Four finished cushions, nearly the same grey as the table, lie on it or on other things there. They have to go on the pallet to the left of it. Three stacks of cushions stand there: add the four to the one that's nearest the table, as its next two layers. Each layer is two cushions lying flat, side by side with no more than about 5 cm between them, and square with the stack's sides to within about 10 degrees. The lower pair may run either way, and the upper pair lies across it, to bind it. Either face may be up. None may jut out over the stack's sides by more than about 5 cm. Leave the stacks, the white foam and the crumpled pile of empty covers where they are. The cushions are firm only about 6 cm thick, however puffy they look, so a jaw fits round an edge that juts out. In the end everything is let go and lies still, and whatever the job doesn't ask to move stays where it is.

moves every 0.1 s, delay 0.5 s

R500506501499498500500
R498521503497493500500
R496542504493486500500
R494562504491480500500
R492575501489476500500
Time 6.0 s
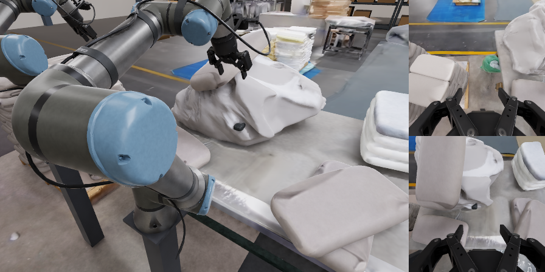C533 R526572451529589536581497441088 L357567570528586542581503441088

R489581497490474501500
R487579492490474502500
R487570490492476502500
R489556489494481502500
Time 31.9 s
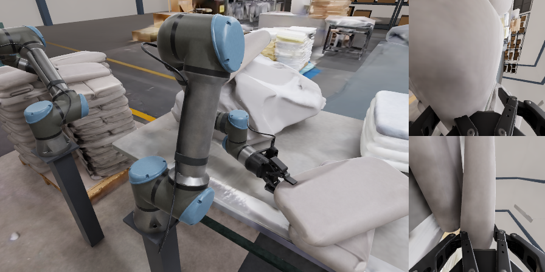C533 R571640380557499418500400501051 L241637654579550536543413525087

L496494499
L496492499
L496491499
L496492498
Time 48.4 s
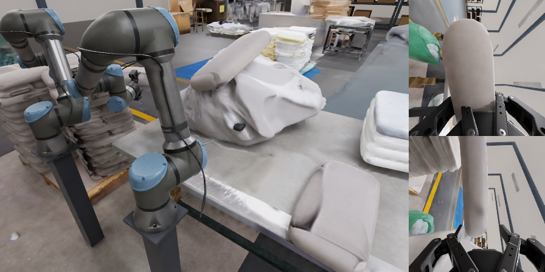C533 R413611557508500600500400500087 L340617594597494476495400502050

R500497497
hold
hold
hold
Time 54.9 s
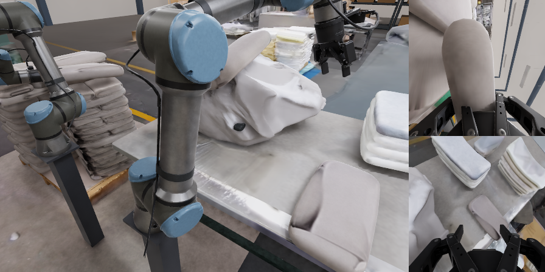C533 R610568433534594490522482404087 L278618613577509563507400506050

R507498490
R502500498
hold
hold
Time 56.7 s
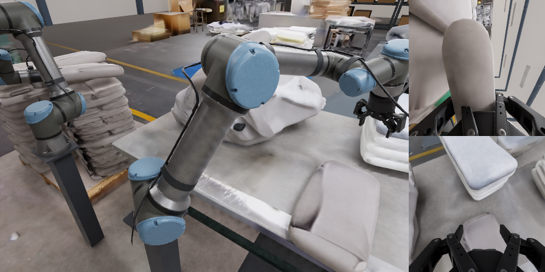C533 R653621428528594520556501417087 L278618613577509563507400506050

R499508501
hold
hold
hold
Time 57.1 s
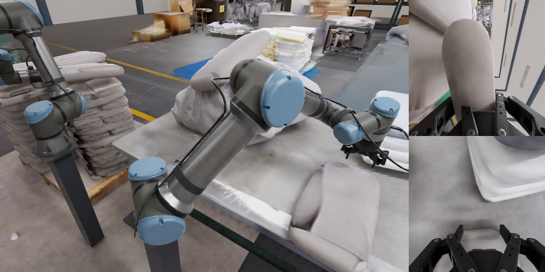C533 R658660436523593527577500436087 L278618613577509563507400506050

L497513502
L492539505
L491550506
L495534504
L499510501
hold
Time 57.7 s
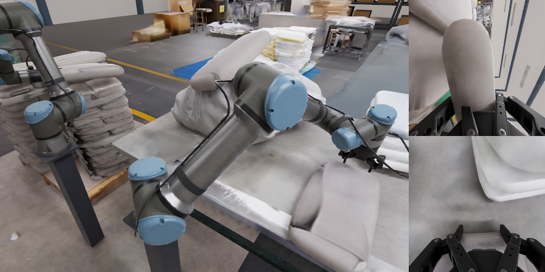C533 R658665437522593528579500438087 L278619613577509563507400506050

hold
hold
R500505501 L500500500500499500538
R501510502 L501500500500499500538
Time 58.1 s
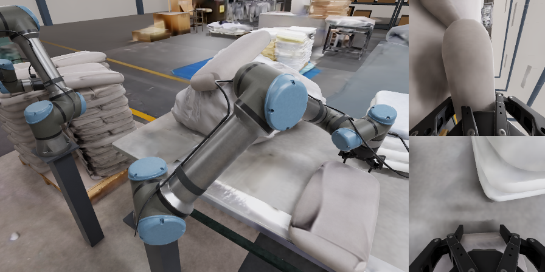C533 R658665437522594528579500438087 L276632614577510563507400506050

R500513501 L500500500500500501538
R499512499501499500500 L500500500499500501532
R496506494 L500501500499500501519
R493503490 L501501500499500501506
R491500487 L503504502496500506500
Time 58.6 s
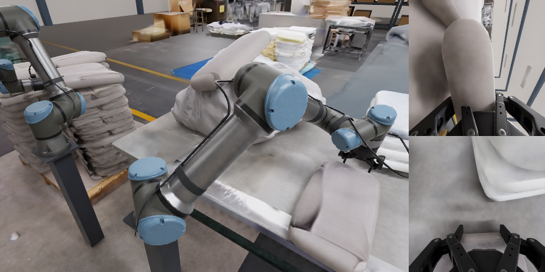C533 R658666437522594528579500438087 L276632614576509564507400507056

R492496488 L505507504491500511500
R492496488 L508509506487500515500
R492496487 L508509506486500516500
R492496487 L509510506486500517500
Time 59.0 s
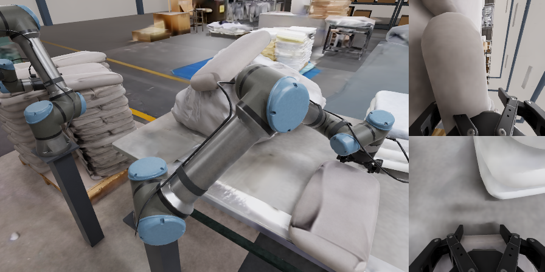C533 R657670436521593529579501439087 L276632614576511564508401507088

R492496487 L509510506486499517500
R492496488 L502507501490499511500
R492496488 L496503496495499506500
R492496488 L490501491
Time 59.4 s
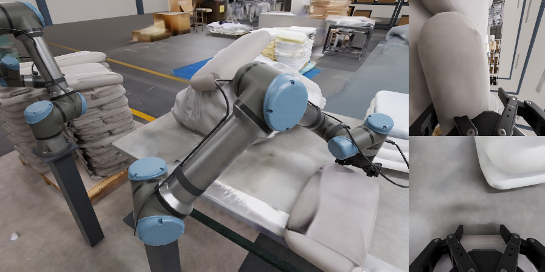C533 R653670432521594529579501439087 L277634616574528562521404518088

R492496487 L488500491
R493494489 L488500490
R495491491 L487499491
R498486495 L487499491
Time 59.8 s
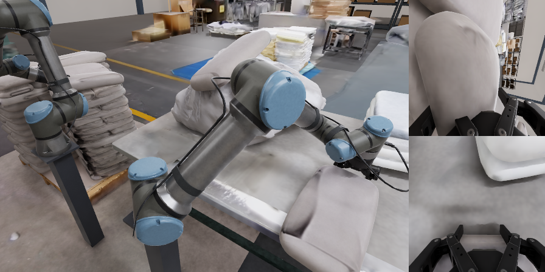C533 R650670428521594529579501439087 L279637617567549556537413532088

R499483497 L487499491
R500482498 L490495493
R501481499 L493490495
R501481498 L495486497
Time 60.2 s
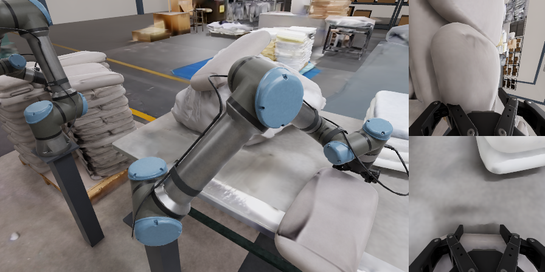C533 R647670424521594529579501439087 L276638614566550556538413532088

R500480499 L495486497
R501486499 L495488497
R501491499 L495490498
R501496499 L496492498
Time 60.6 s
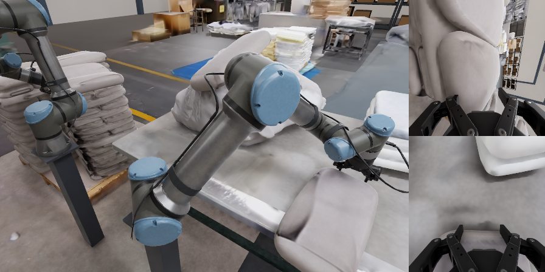C533 R646665423521594529579501439087 L272636610566550556538413532088

R501497499 L497493499
R501497499 L497494498
R501497499 L497495499
R501497500 L497495499
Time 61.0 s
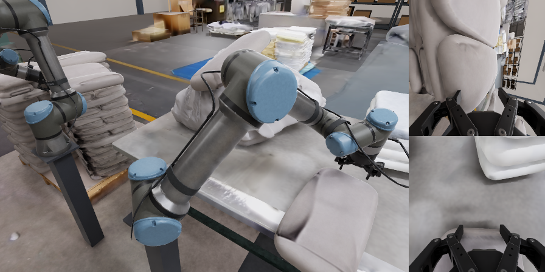C533 R646661423521593529579501439087 L271632609566550556538413532088

R500498500 L498495499
L498495499
L498496499
L498497500
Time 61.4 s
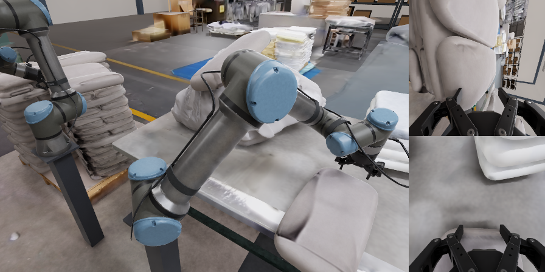C533 R646661423521593529579501439087 L270630609566550556538413532088

L498497499
L498497499
L498497499
L498497500
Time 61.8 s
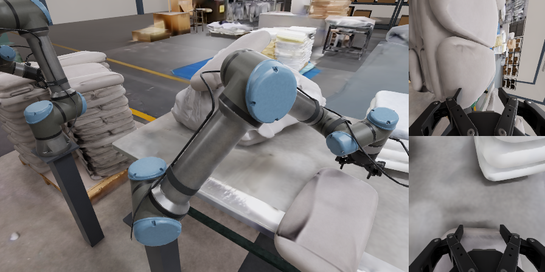C533 R646660422521593529579501439087 L269628608566550556538413532088

L498497500
L498497500
L498497499
L498497499
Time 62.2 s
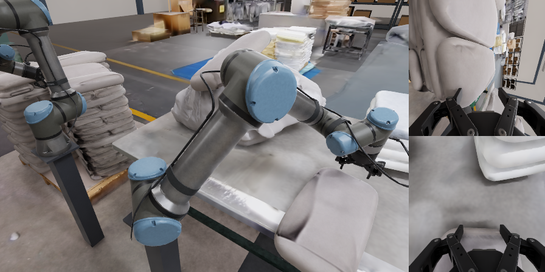C533 R646660422521593529579501439087 L269627608566550556538413532088

L498497499
L498497500
L498497500
L498498500
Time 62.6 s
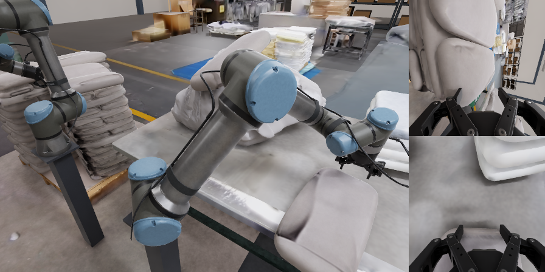C533 R646660422521593529579501439087 L269626608566550556538413532088

hold
hold
hold
L511493503501502501500
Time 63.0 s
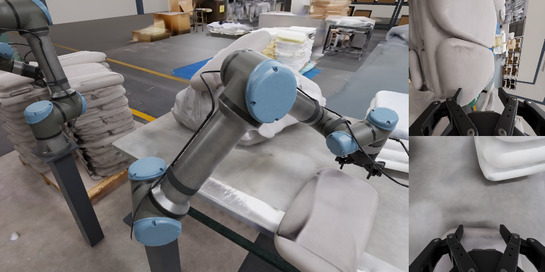C533 R646660422521593529579501439087 L269625608566550556538413532088

L545474509506506501500
L593450513512512502500
L638430507519518502500
L600451501513513501500
L613449488515515500500
L629445471517516499500
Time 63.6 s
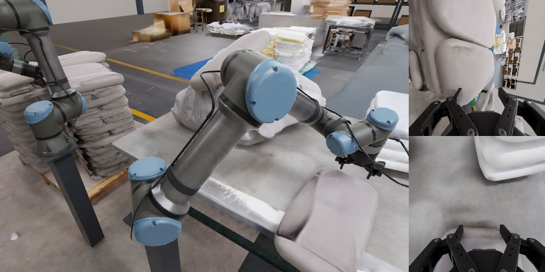C533 R646660422521593529579501439087 L273622609567549555539413530088

L615452472516515499500
L603459460515514498500
L597463451515514497500
L586467455513512498500
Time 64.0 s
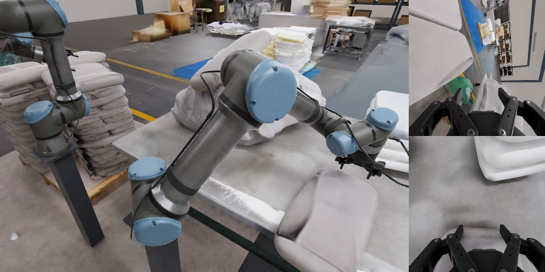C533 R646660422521593529579501439087 L309603611575541552544411507088

L559478461510509498500
L537488473506506498500
L532490477505505498500
L508499495
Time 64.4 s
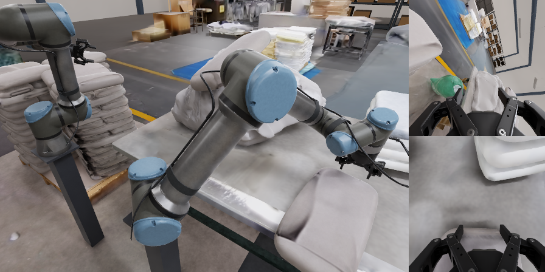C533 R646660422521593529579501439087 L349586599584531544542411482088

hold
hold
hold
L504501499
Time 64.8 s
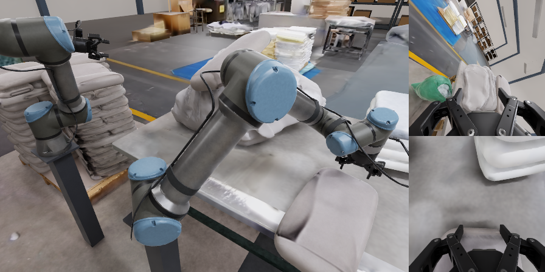C533 R646660422521593529579501439087 L372577585590523537537414465088

L513500496500503497500
L527499492499506493500
L542498487498509490500
L554498481497511487500
L564500474496512485500
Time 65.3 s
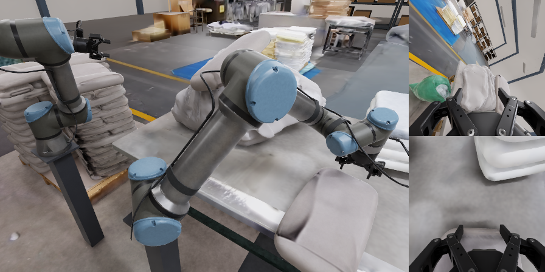C533 R646660422521593529579501439087 L373577585590522537536413465088

L571502467494513483500
L575504459491514483500
L577507451489514483500
L577512443487514485500
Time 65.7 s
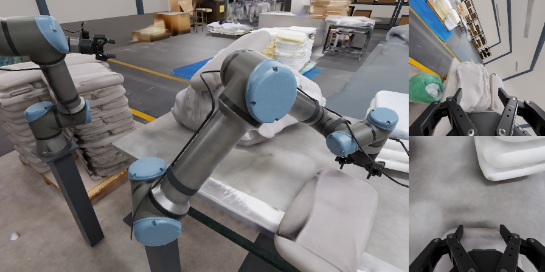C533 R646660422521593529579501439087 L384577582594515530525410464088

L575517435486513487500
L570523429484512489500
L564528424484511492500
L557533420484510495500
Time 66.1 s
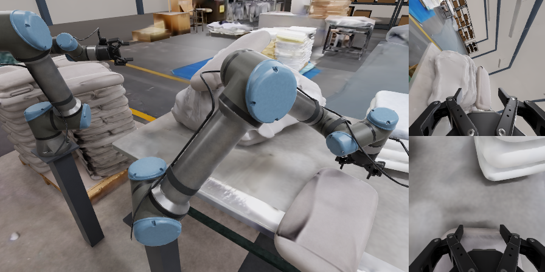C533 R646660422521593529579501439087 L410577569599496513500405469088

L549537418485509499500
L539540418485508501500
L530541421487507503500
L522540426489506504500
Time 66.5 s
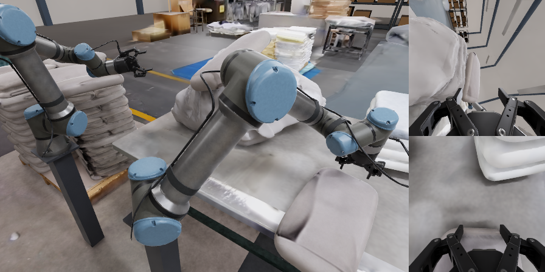C533 R646660422521593529579501439087 L436584545598481499481403488088

L515537435492505505500
L509532446494504505500
L505524460496503504500
L502515475497502503500
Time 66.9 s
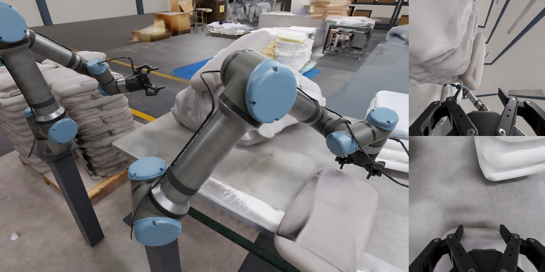C533 R646660422521593529579501439087 L455599513597478491479403512088

L501507489
L500503497
hold
hold
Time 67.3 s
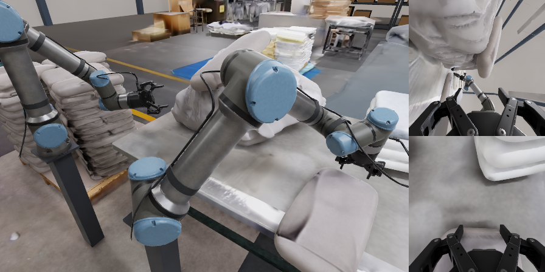C533 R646660422521593529579501439087 L459609494598482488485403520088

hold
L502499501501499500500
L509495504502497499500
L519490507503495497500
